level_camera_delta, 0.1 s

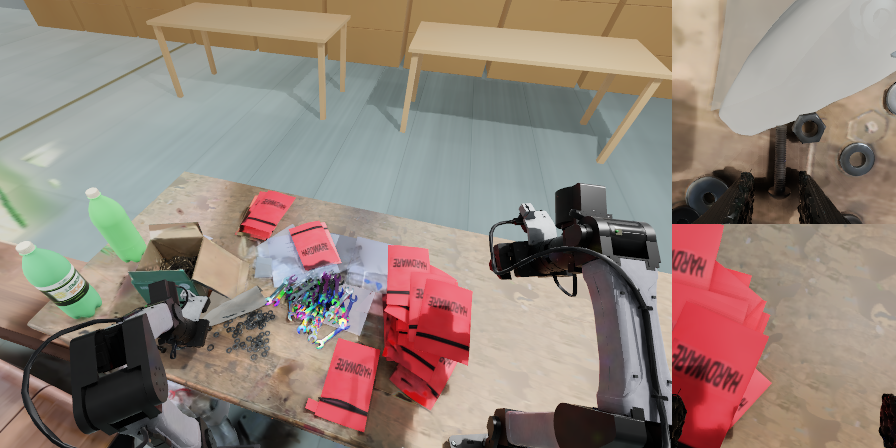R 375 544 415, -4 87 49, 100 1 6, 94. L -372 852 403, 3 95 30, 100 -1 -7, 24. Camera 867, 0 71 70, 100 0 0

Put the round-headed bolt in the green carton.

R500500500500500500500 L500504498498501500493
